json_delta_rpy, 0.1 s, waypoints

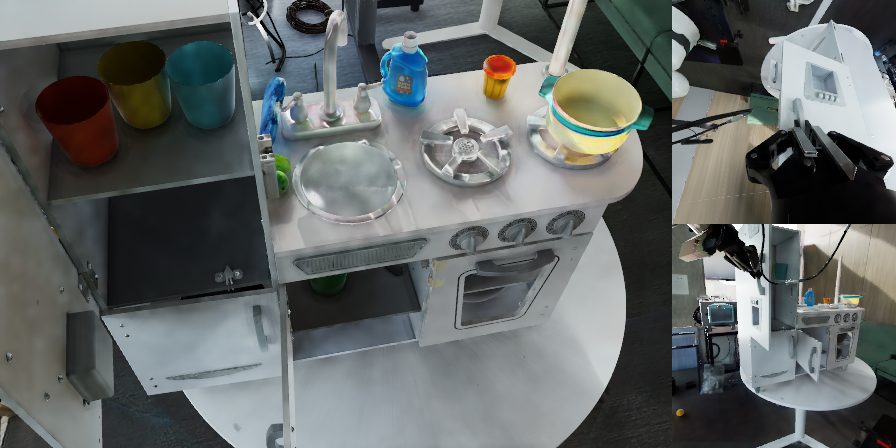R 516 191 607, 8 -78 -63, 99 11 0, 15. Camera 151 -1 1200, 54 -25 -81, -44 -90 -1

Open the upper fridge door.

{"arm": {"position": {"x": 16.0, "y": 20.9, "z": 2.5}, "rotation": {"roll": 3.2, "pitch": -0.1, "yaw": 0.6}, "grip": 0.00}}
